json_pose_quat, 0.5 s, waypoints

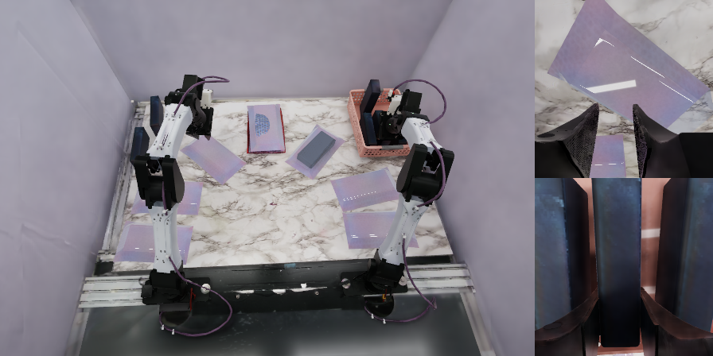R 531 -444 57, 61 -3 -79, -4 -100 0, 34. L 509 236 118, 42 -7 -91, -14 -99 1, 33. Camera -148 45 959, 49 -3 -87, -4 -100 1
{"right": {"position": [0.531, -0.444, 0.057], "rotation": [0.006, 0.947, -0.022, 0.321], "gripper": 0.034}, "left": {"position": [0.509, 0.236, 0.118], "rotation": [0.019, 0.974, -0.068, 0.215], "gripper": 0.033}}

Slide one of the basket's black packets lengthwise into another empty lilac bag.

{"right": {"position": [0.532, -0.445, 0.185], "rotation": [0.006, 0.937, -0.021, 0.349], "gripper": 0.000}}
